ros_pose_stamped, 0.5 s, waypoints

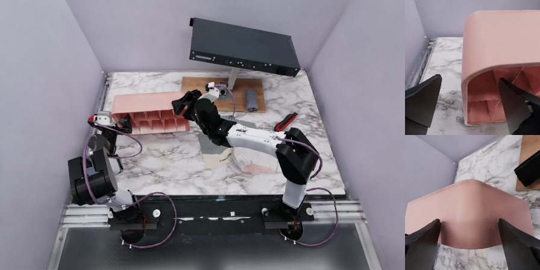R 381 105 220, 89 42 -20, 17 -70 -69, 81. L 366 381 170, 99 -4 13, -5 -100 1, 79. Camera -167 40 936, 49 -1 -87, -2 -100 0
right_pose: {position: {x: 0.3805, y: 0.1049, z: 0.2205}, orientation: {x: -0.764, y: 0.131, z: -0.517, w: 0.362}}
right_gripper: {position: 0.0807}
left_pose: {position: {x: 0.3659, y: 0.3815, z: 0.1703}, orientation: {x: 0.661, y: -0.010, z: 0.750, w: 0.022}}
left_gripper: {position: 0.0792}

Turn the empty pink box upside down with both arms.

right_pose: {position: {x: 0.3775, y: 0.1034, z: 0.2079}, orientation: {x: -0.778, y: 0.128, z: -0.507, w: 0.347}}
right_gripper: {position: 0.0797}
left_pose: {position: {x: 0.3212, y: 0.3838, z: 0.1857}, orientation: {x: 0.656, y: -0.008, z: 0.754, w: 0.018}}
left_gripper: {position: 0.0794}
